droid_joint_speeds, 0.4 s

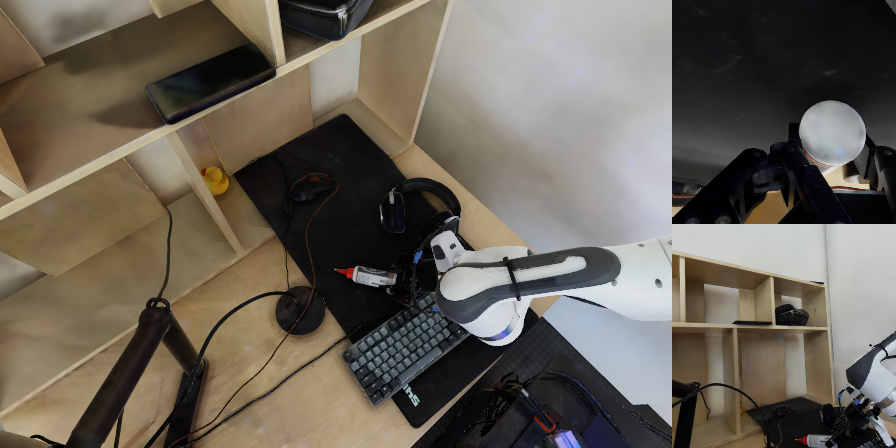R joints -75 58 57 -138 17 192 -95, 574 -65 33, 56 39 -73, -57 82 0, 41. Camera 441 219 885, 34 -30 -89, -65 -76 1

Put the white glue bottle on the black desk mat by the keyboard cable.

[0.00, 0.00, 0.00, 0.00, -0.01, 0.00, 0.01, 0.99]
